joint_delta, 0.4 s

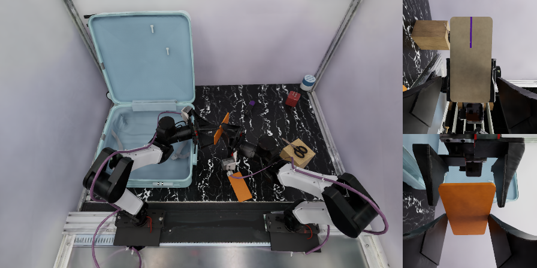R joints 37 72 27 44 -27 -90, 284 -27 243, 43 90 -2, 1 1 100, 62. L joints -27 87 39 47 44 -90, 278 4 242, 33 -95 -2, 2 -1 100, 87. Camera -197 10 958, 55 5 -83, 4 -100 -4

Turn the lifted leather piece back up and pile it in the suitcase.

R500500500499500500459 L499500500501497499434
